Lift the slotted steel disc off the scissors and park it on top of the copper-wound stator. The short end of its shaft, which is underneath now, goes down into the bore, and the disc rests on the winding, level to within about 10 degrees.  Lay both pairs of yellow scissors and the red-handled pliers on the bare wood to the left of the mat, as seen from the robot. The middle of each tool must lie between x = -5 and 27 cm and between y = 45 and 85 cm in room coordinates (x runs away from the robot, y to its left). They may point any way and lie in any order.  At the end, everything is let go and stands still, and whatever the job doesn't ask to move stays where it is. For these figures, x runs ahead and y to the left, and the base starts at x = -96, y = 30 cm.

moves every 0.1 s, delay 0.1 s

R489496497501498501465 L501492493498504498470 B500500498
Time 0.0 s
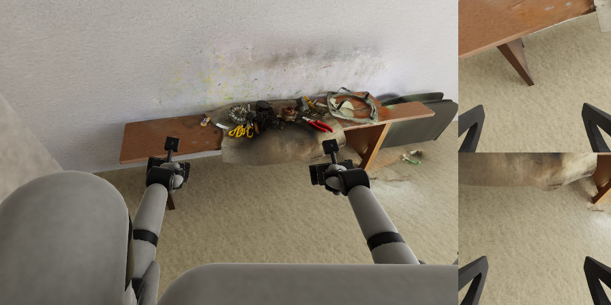C546 R589658382513568572598480501089e578603265 L448655385486566574597524498089e457602267

R478490495503496502465 L503484485496508496470
R461486489504493504480 L503472476494514494484
R452486483504492506500 L502471465491517492500
R448485481504491506500 L500471464491517493500
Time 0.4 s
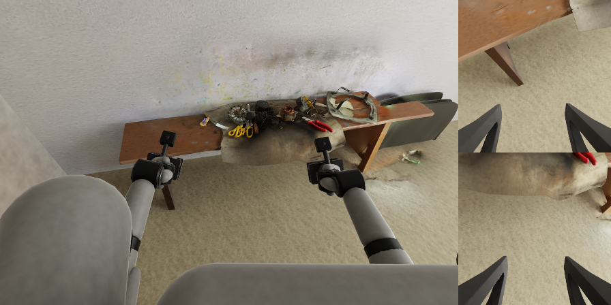C546 R577652380504564576598484508053e577604261 L450645379502570571597516482058e449600262

R449485481504491505500 L502473468492516494500
R450483482505492505500e488508478 L504480473493513494500
R450483482505492505500e486507479 L502485477494510495500
R448483482505491506500 L502492483495507497500
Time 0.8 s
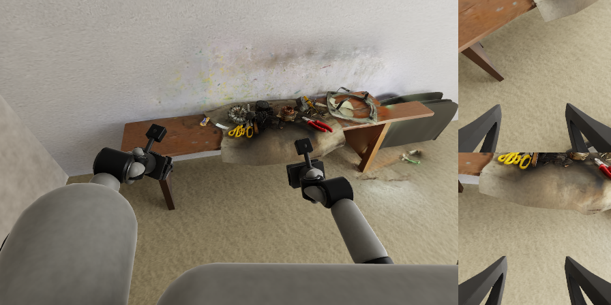C546 R555645374490559580598491519054e574607253 L450633368522575562592505461058e435594255

R447481483505491507500 L502495488496505498500
R450481484505492506500 L503499493498502498500
R450480484506492505500 L501502496
R454481486505492505500 L503504497
